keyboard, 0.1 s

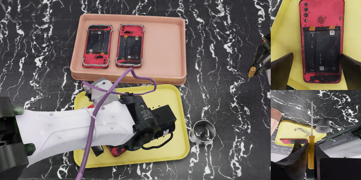R 297 553 326, -19 97 -14, 56 -1 -83, 10. L -66 677 212, -41 78 48, 81 7 58, 90. Camera 710, 0 90 44, 100 0 0

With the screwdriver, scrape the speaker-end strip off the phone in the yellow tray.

R> x10 L> d1 s1 i2 j1
